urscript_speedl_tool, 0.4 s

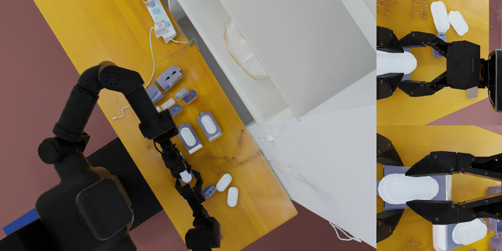R -2 1266 -194, -29 82 49, 87 0 50, 76. L -12 1216 -173, 34 76 -56, -86 0 -51, 37. Camera 1287, 1 100 4, 100 -1 0

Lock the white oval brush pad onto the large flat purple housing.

speedl(in_tool([0.002, -0.001, 0.000, 0.00, 0.00, 0.00]), a=5) # right
rq_move(173) # right
speedl(in_tool([-0.002, 0.003, -0.002, 0.00, 0.00, 0.00]), a=5) # left
rq_move(255) # left
